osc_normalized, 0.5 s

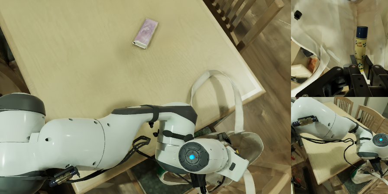R 794 -392 37, 52 -15 -84, 26 96 -1, 16. Camera 486 -347 1032, 14 25 -96, 88 -47 0

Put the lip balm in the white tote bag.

[0.004, 0.001, -0.006, -0.009, -0.001, 0.002, 1.00]
